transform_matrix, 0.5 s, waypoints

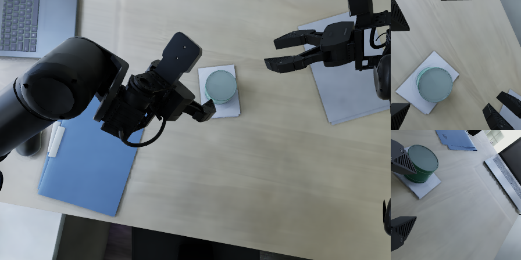R 525 -195 108, 10 76 -65, 80 -45 -41, 70. L 436 5 138, 32 -29 -90, -67 -74 0, 108. Camera 302 -4 718, 5 0 -100, 0 -100 0
right matrix: 0.598 0.796 0.096 0.525 0.475 -0.448 0.757 -0.195 0.645 -0.407 -0.646 0.108; gripper: 0.070
left matrix: 0.667 -0.672 0.323 0.436 -0.606 -0.741 -0.289 0.005 0.434 -0.003 -0.901 0.138; gripper: 0.108

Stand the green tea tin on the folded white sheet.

done
